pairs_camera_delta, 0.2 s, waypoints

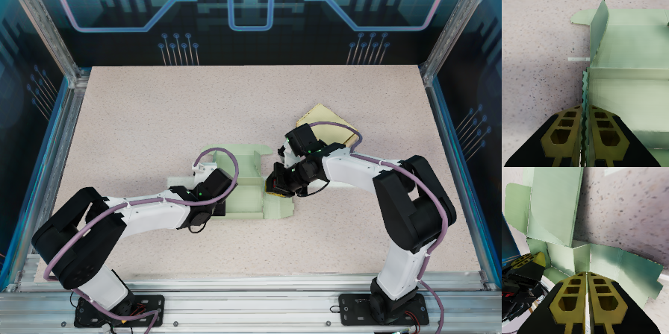R 51 62 1016, -58 37 73, 81 31 49, 0. L -113 81 1019, -1 -8 100, 100 0 1, 6. Camera 951, 0 -50 -86

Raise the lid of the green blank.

R: position x=+2 y=+1 z=-1 rotation rx=-0.3 ry=+0.1 rz=+0.0 | L: position x=+0 y=+0 z=+0 grip=-2
